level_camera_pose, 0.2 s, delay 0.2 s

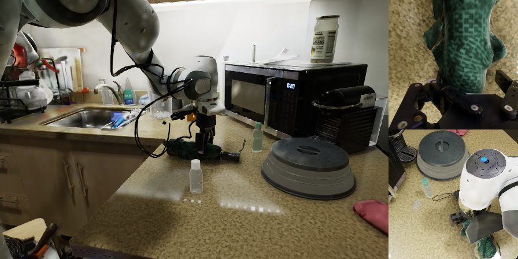R 32 381 795, 0 100 0, 35 0 93, 88. Camera 392, -1 33 94, 100 3 0
R508595449500600500535500593088

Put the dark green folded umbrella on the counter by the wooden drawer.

R507595448500600500534500594088
